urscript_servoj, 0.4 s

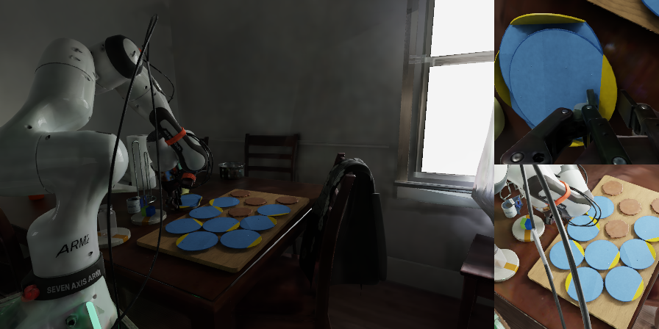R joints 56 41 -29 -105 -115 201 31, 489 403 27, 35 29 -89, -70 -56 -45, 29. Camera -123 -622 437, 69 69 -21, 70 -71 -4
servoj([0.9839, 0.7133, -0.5147, -1.8313, -2.0044, 3.5163, 0.5460])
rq_move(171)

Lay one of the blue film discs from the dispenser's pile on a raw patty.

servoj([0.9878, 0.7068, -0.5189, -1.8369, -2.0072, 3.5178, 0.5481])
rq_move(204)
